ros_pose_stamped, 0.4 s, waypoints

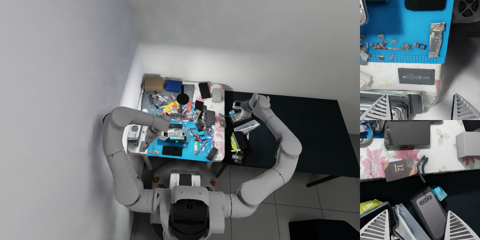R 662 -357 157, 30 6 -95, 94 -17 29, 80. L 425 287 110, 1 39 -92, -100 2 0, 88. Camera -100 38 1399, 48 2 -87, 5 -100 1
right_pose: {position: {x: 0.6618, y: -0.3569, z: 0.1568}, orientation: {x: 0.754, y: 0.638, z: 0.138, w: 0.076}}
right_gripper: {position: 0.0804}
left_pose: {position: {x: 0.4252, y: 0.2874, z: 0.1100}, orientation: {x: -0.685, y: 0.701, z: 0.139, w: 0.142}}
left_gripper: {position: 0.0883}

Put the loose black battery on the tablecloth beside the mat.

right_pose: {position: {x: 0.6618, y: -0.3569, z: 0.1568}, orientation: {x: 0.753, y: 0.639, z: 0.139, w: 0.076}}
right_gripper: {position: 0.0816}
left_pose: {position: {x: 0.4231, y: 0.2886, z: 0.1119}, orientation: {x: -0.688, y: 0.698, z: 0.142, w: 0.141}}
left_gripper: {position: 0.0880}
